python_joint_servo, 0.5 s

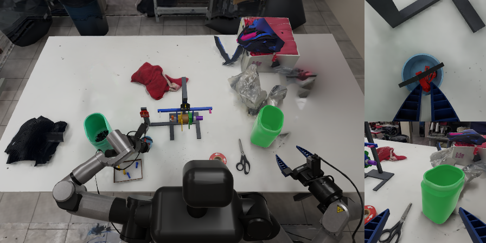R joints 34 -40 -86 -125 55 -77 55, 244 -418 245, 90 35 -28, 37 -93 2, 102. L joints -31 91 -13 -130 -97 -71 -115, 382 254 63, 42 -20 -88, -43 -91 0, 11. Camera -125 43 1157, 51 0 -86, -1 -100 -1
right.servo_j([0.600, -0.698, -1.502, -2.181, 0.956, -1.337, 0.960])
right.gripper.move(0.102)
left.servo_j([-0.535, 1.586, -0.228, -2.266, -1.690, -1.243, -2.011])
left.gripper.move(0.011)

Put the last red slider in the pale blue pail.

left.servo_j([-0.584, 1.556, -0.295, -2.248, -1.724, -1.242, -2.018])
left.gripper.move(0.026)
